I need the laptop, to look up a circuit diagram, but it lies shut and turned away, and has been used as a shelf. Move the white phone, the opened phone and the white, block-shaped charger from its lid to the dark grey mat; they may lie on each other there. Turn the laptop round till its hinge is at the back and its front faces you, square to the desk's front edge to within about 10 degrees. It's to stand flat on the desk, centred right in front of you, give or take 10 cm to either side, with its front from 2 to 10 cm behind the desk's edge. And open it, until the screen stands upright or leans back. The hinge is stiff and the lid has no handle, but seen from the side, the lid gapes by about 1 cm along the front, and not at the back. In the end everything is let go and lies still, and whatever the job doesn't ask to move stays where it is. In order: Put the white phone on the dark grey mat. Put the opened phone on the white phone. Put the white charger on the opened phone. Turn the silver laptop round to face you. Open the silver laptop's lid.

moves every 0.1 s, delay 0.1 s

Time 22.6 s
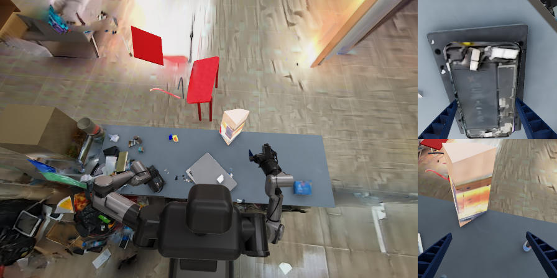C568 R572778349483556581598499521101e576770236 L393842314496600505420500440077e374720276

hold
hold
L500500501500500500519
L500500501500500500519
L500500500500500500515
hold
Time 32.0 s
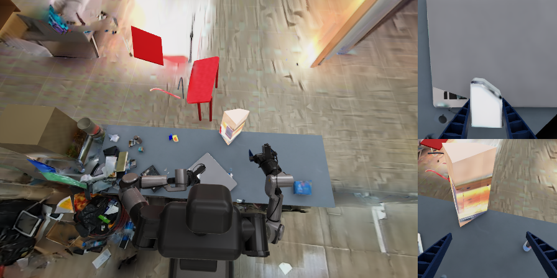C568 R572778349483556581598499521101e576770236 L474831312526593525568500427039e394748285

L479499501
L472499501
L462500502499500501490e475485482
L479499501e486493488
L479499501
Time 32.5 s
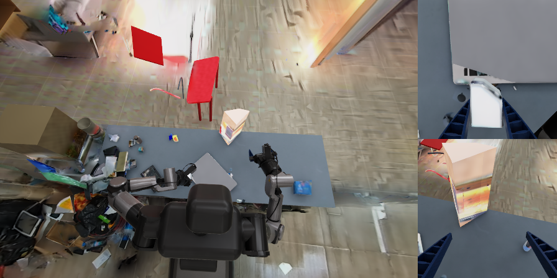C568 R572778349483556581598499521101e576770236 L459831312526594524568500426039e384740279

L472499501
L462500502
L478499501
L476500502
L471499502
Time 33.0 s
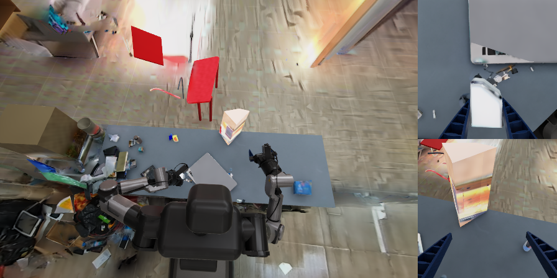C568 R572778349483556581598499521101e576770236 L447830312527594524568499426039e377733274

L461501502
L477501500
L476501500
L470500501
L459501501e491483486
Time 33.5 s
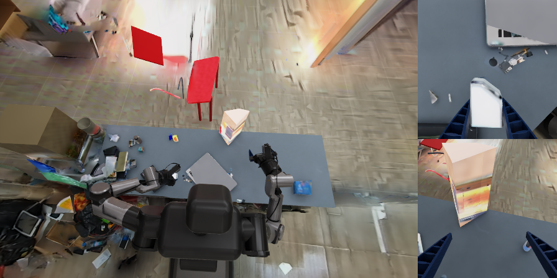C568 R572778349483556581598499521101e576770236 L433830313527593524567499426039e372724269

L477500500e495493491
L478500501
L471500503
L459502502
L476500501
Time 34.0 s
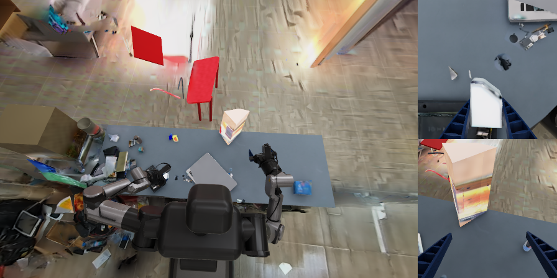C568 R572778349483556581598499521101e576770236 L418831313527593523567499426039e369717265

L477501503500499502490
L472502503
L462503503
L477502502
L480503503
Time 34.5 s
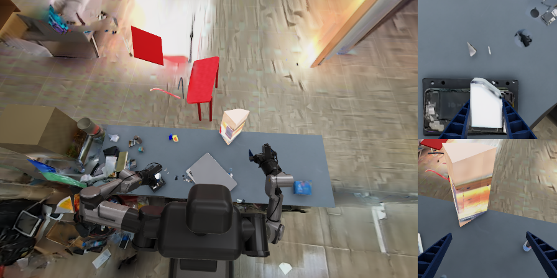C568 R572778349483556581598499521101e576770236 L403832313525594523568500426039e368713263

L480505502
L477506501
L482505501
L486504502
L491503500
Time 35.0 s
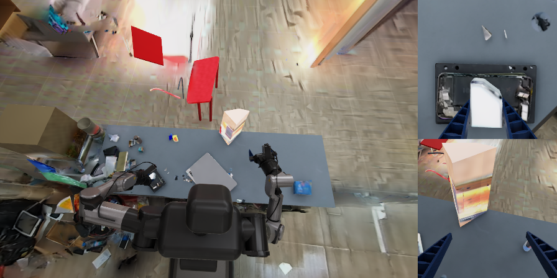C568 R572778349483556581598499521101e576770236 L394834314525594524568500426039e368714262

L497505500
L500506501
L500506501
L499506501
L499506501
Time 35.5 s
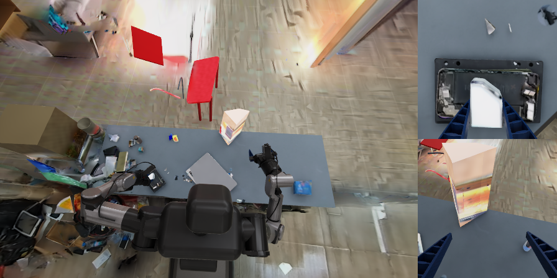C568 R572778349483556581598499521101e576770236 L392837313525594523568500427039e368716262

L500506501
L500504502
L500502502
hold
hold
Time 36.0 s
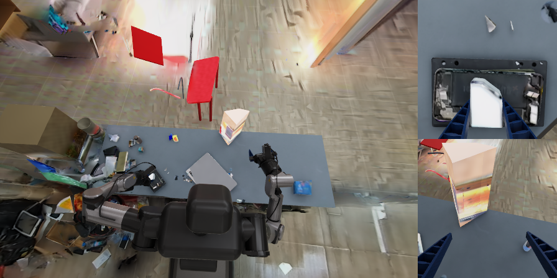C568 R572778349483556581598499521101e576769236 L392839314525594523568500427039e368718262

hold
R495508495499493497492 L500500501500500500525
R491515489498485493492 L500500501500500500525
R492520486496483492488 L500494500500500500521
R492520486496483492492 L500489500
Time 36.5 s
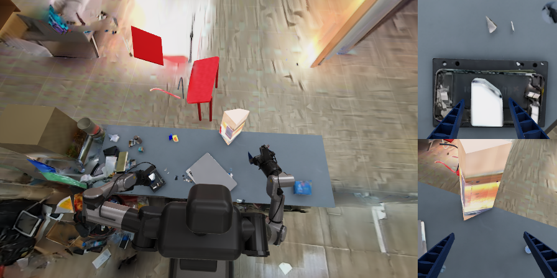C568 R569781347475558577593493536092e579768234 L392839314525594523568500427060e368718262

R491520486497483492488e520486492 L500483500
R490521486497484493491e520485494 L501480501
R491521486496484492488 L507480502
R491520486496483492492 L513482502
R490519486497482492488 L522490502499501501500
